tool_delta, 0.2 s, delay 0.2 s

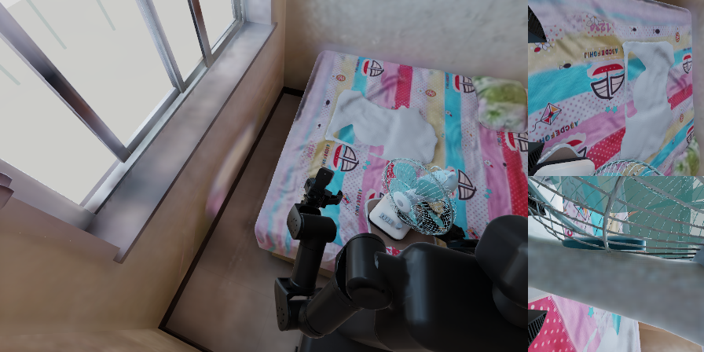R 598 1093 480, -65 21 73, 74 -2 67, 89. L 220 886 473, 48 59 65, 82 -4 -57, 94. Camera 1164, -4 86 51, 100 4 0

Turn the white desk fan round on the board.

R501495496501499504499
